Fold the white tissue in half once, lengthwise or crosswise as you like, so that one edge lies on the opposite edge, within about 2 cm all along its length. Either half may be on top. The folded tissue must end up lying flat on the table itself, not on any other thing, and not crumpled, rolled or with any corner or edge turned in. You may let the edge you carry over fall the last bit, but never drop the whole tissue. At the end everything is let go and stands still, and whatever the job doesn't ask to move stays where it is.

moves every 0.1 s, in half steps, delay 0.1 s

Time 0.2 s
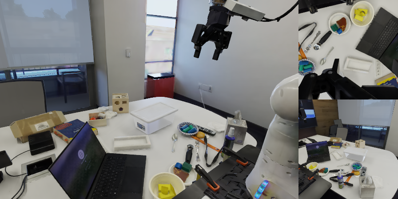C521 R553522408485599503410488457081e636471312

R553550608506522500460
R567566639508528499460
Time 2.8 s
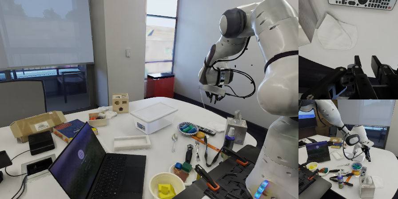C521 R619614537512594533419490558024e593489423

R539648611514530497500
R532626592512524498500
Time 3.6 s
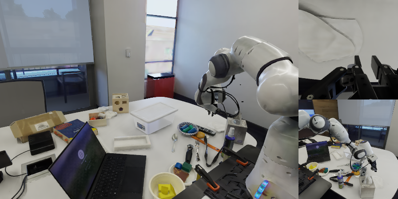C521 R626644553521591536432486572024e593525435

R505498513
R505498509
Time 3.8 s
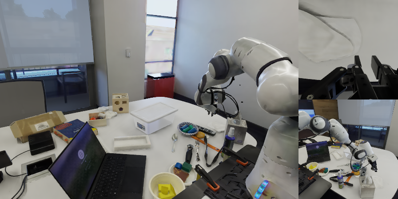C521 R626644554521591537432486572024e593526435

R505500507
R503502503
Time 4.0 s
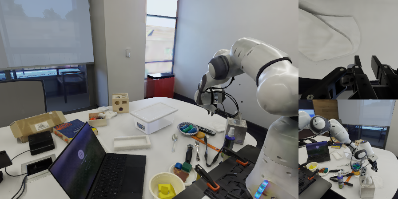C521 R626644555521590538432485572024e593526435

R503504501
hold
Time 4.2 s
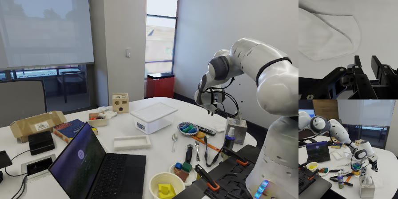C521 R627644555521590537433485573024e593526435

hold
hold
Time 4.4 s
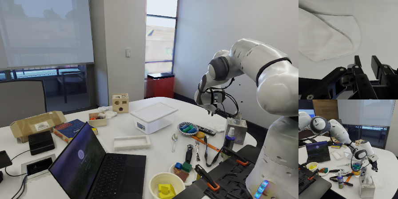C521 R627644555521590537433486573024e593527435

hold
hold
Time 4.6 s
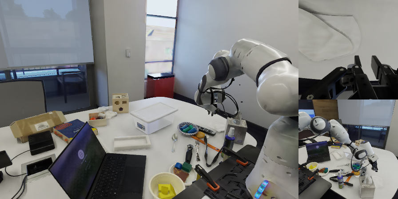C521 R627644555521591537433486573024e593527435

R509520514
R517544528504500500500
R523566538506500500500
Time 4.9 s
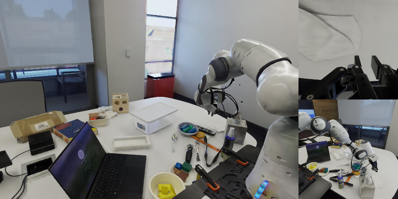C521 R627645556521591537433486573024e594528436

R525586544508498499500
R518584538508498499500
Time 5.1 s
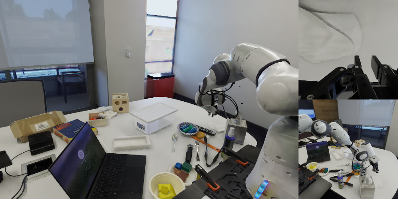C521 R629649557521590537434485573024e596534436

R509576531506498500500
R501554525506498500500
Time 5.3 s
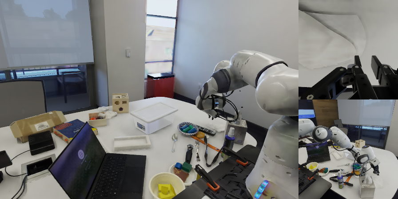C521 R631655559521590538434484573024e599542435

R498536522
R498520518
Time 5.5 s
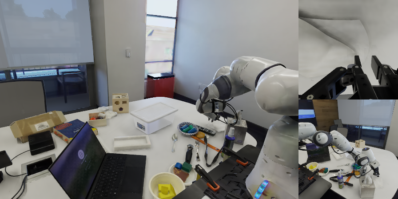C521 R631660560520590539434484573024e601548434

R501512515
R504508511
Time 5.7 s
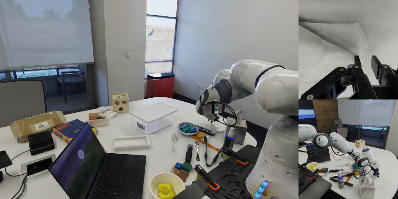C521 R630662561520590540433483573024e602552434

R505504509
R507502506
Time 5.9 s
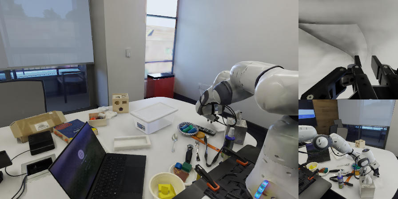C521 R630663561520590540433482573024e602554433

R506500504
R508500504
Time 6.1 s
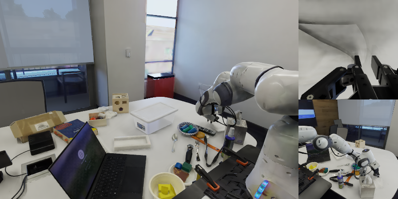C521 R630663562520589540433482572024e603555433

R507500502
R504500500
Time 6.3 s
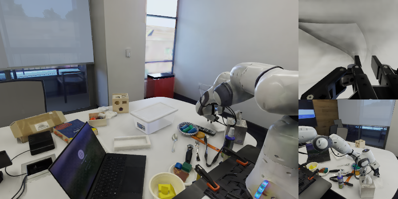C521 R630663562520589540433482572024e603555433

hold
hold
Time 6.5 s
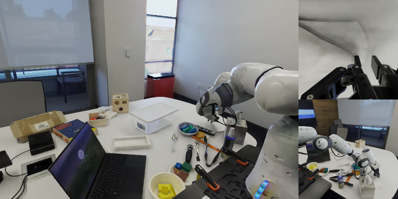C521 R631663562520589540433483572024e603555433

hold
hold
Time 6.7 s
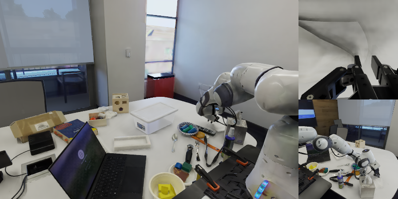C521 R631663562521589540433483572024e603555433

R500500500500500500476
R500500500500500500476
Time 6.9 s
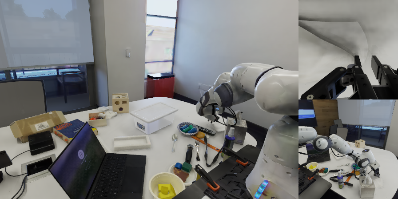C521 R631663562521589540433483572022e603555433

R500498500500500500477
R500498500500500500487
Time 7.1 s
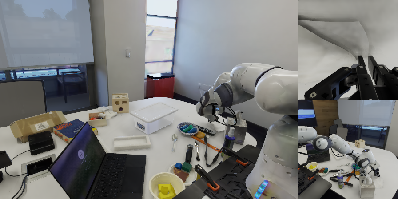C521 R631663562521589540433483572010e603555433

R499466503498502501491
R498432505498504501491
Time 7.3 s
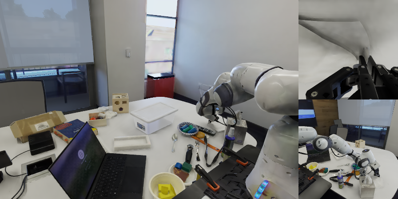C521 R631663562521589540433483572008e603555433

R496400506494510502491
R495380498490516502491
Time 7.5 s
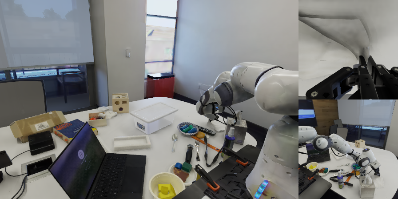C521 R631659564521589541433482572008e603553433

R493380488484524504491
R492388479481530505491
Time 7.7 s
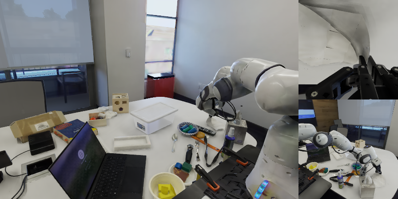C521 R631651566522589540436483575008e601548435

R496410467479534506491
R501430461479536506491
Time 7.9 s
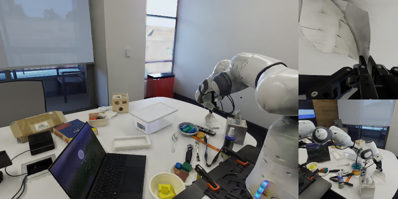C521 R631643566524591535441485580008e600541436

R512462440479538506491
R521486424479538508491
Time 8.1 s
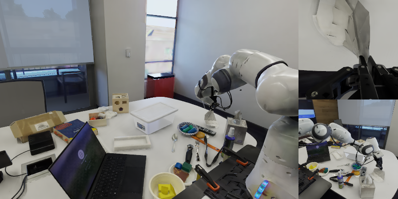C521 R631637564526592528449488585008e598538436

R528520408479540508491
R532546396478544508491
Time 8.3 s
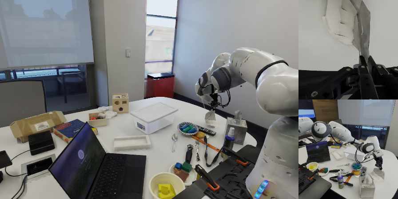C521 R634637560528594522457492590008e598536436

R528570398478542508491
R522586404480540510491
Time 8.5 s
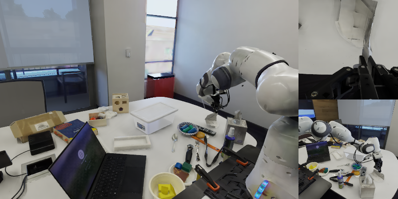C521 R637640554529595513467497594008e598535436

R513590427486530507491
R509590445492522507491
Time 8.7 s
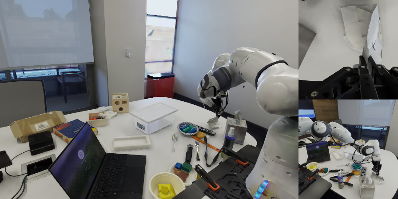C521 R640646547529596505477501597008e598536436

R501574470496512506491
R495554487498506507491
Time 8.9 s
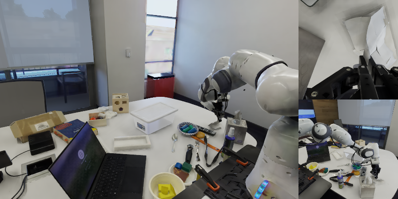C521 R641653542529596501482504598008e599539436

R489530500500502506491
R487514505500502506491
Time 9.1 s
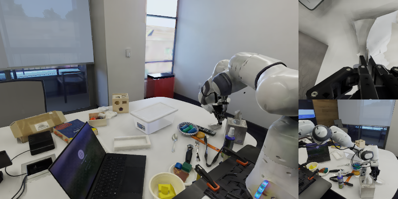C521 R642657541529596500483505598008e600542436

R487506505501502508491
R487502505500502506491
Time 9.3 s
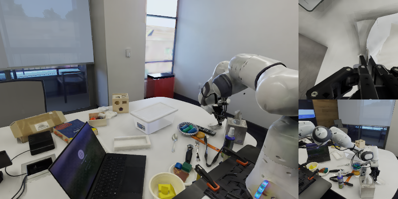C521 R642658541529596500484505599008e600543435

R488504502500500506491
R488506502500500506491
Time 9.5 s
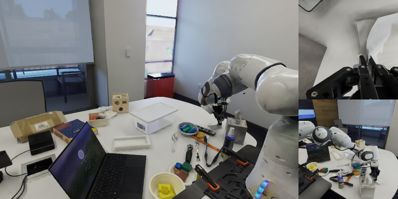C521 R642657541529596500484505599008e600543435

R490506502
R494504500
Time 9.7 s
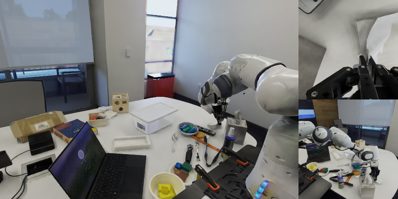C521 R641658541528596500484504599008e600544435

R496502500
hold
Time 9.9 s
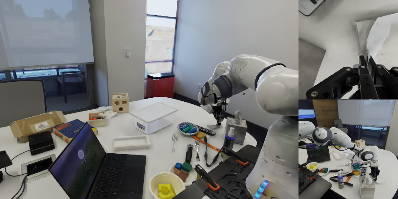C521 R641658541527596500485504599008e600544435

hold
hold
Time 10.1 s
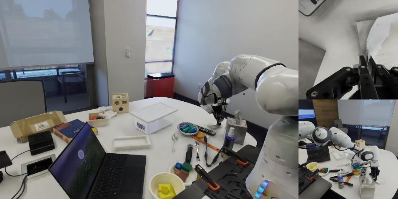C521 R641658541527596500484504599008e601544435

hold
hold
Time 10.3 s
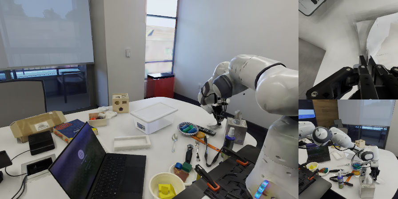C521 R640658541527596500484504599008e601544435

hold
hold
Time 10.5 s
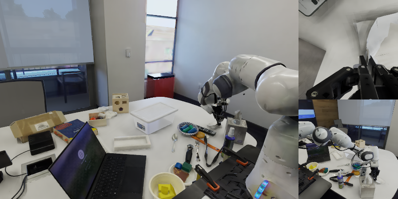C521 R640658541527596500484504599008e601544435

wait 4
R500496500500500500527
R498492501500500500527
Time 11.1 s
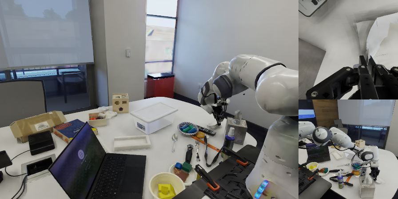C521 R640658541527596500484504599008e601544435

R494476500500500500526
R491460499500500500518
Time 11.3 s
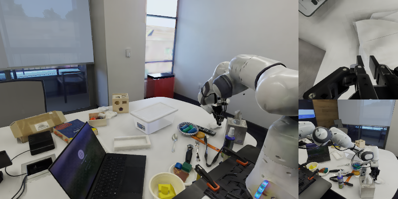C521 R640658541526596500484504599021e601544435

R482422496500502500509
R472392489
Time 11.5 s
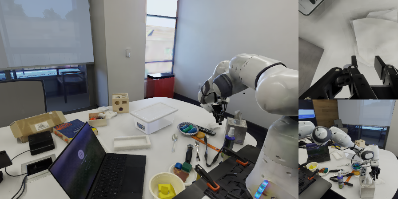C521 R640655543526597501483503599034e600542436

R464374484
R461368476
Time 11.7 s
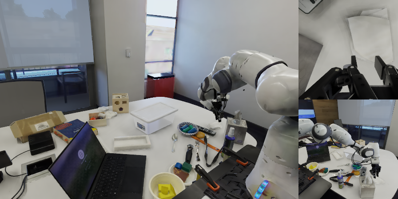C521 R638649544526597503484502599035e598537436

R471390468495502498500
R484414463494502496500
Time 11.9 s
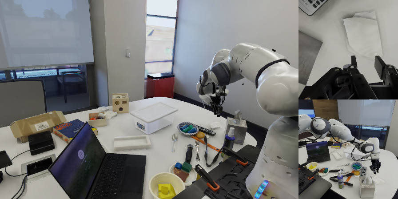C521 R634639546524597504483501599035e595529436

R501450461493502494500
R510476464493502494500
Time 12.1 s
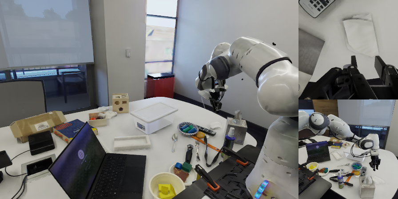C521 R631633545523597503484501599035e593523435

R516490468493500494500
R516494475495500493500
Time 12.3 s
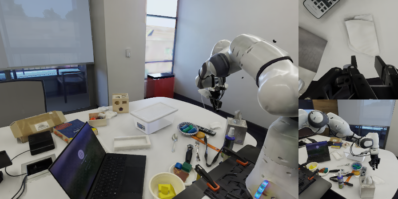C521 R631631544523597503484501599035e592521435

R514494480495500493500
R513492482497500493500
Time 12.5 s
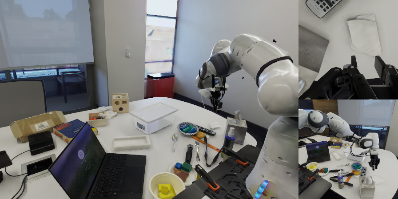C521 R632632543523597502484502599035e592520435

R510490488497500493500
R505492492
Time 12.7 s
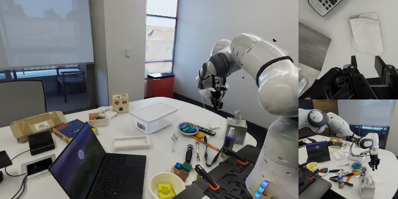C521 R633631542525597501483503599035e592520434

R502494495
hold
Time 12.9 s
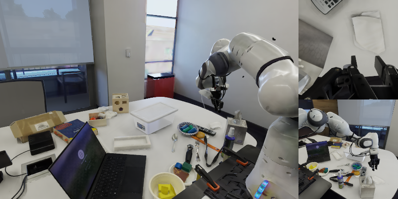C521 R633631541526597500483504598035e591519434

hold
hold
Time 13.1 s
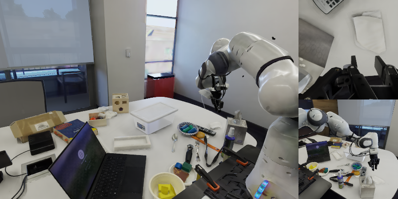C521 R633630541527596500483505598035e591519434

R500502504
R500502504
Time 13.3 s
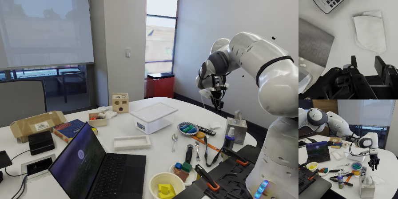C521 R633630540527596500483505598035e591518434

R500502504
R500502504
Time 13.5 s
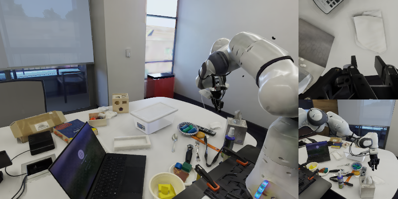C521 R633630540527596500484505599035e591518434

R500502504
R500502504
R500502504
R500502504
R500502504
R500502504
R500502504
R500502504
R500502504
R500502504
R501504502
R501504502
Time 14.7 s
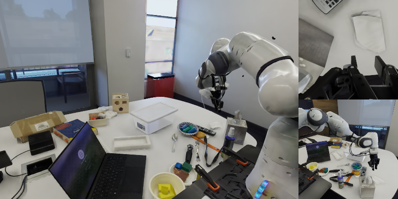C521 R633630541527596500484504599035e591519434

R501504502
R501504502
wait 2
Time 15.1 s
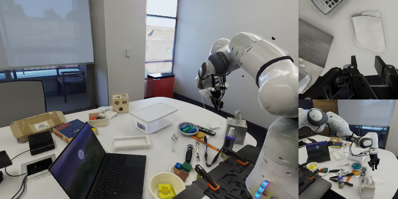C521 R633630541527596500484504599035e591519434

hold
hold
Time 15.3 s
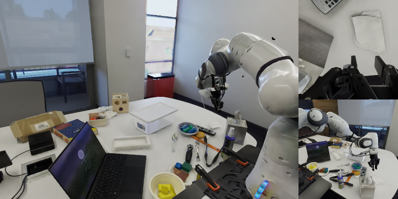C521 R633631541527596500484504599035e591519434

done
